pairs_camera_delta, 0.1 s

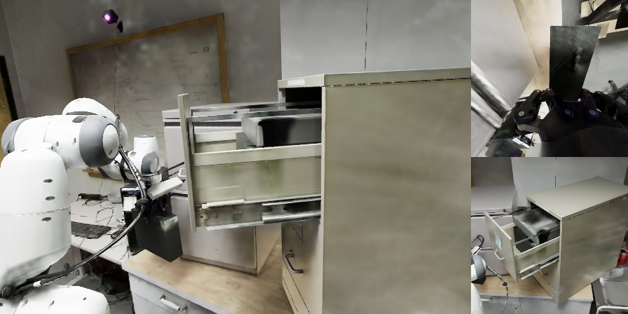R -323 245 1170, -1 93 38, -66 28 -70, 56. Camera 750, -6 -97 -23

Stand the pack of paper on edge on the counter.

position x=+1 y=+31 z=+12 rotation rx=-1.1 ry=+0.1 rz=+2.4 grip=-40
